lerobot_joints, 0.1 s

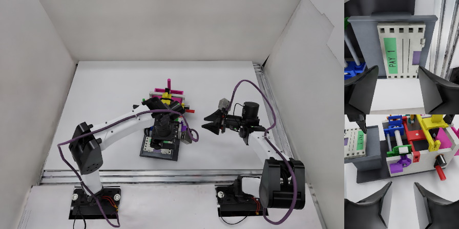R joints -4 71 33 4 -72 -32, 275 -164 161, 31 94 -17, 95 -32 -1, 32. L joints -55 105 93 -73 6 44, 202 35 135, -3 -13 -99, -99 15 1, 65. Camera -170 -14 946, 53 -1 -85, -1 -100 0
{"right_j1.pos": -4.0, "right_j2.pos": 70.6, "right_j3.pos": 32.9, "right_j4.pos": 3.9, "right_j5.pos": -72.1, "right_j6.pos": -31.7, "right_grip.pos": 34, "left_j1.pos": -55.2, "left_j2.pos": 105.2, "left_j3.pos": 93.4, "left_j4.pos": -73.1, "left_j5.pos": 5.9, "left_j6.pos": 44.2, "left_grip.pos": 69}

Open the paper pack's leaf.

{"right_j1.pos": -4.0, "right_j2.pos": 70.6, "right_j3.pos": 32.9, "right_j4.pos": 3.9, "right_j5.pos": -71.9, "right_j6.pos": -31.7, "right_grip.pos": 35, "left_j1.pos": -55.4, "left_j2.pos": 105.1, "left_j3.pos": 91.3, "left_j4.pos": -70.9, "left_j5.pos": 5.6, "left_j6.pos": 44.0, "left_grip.pos": 70}
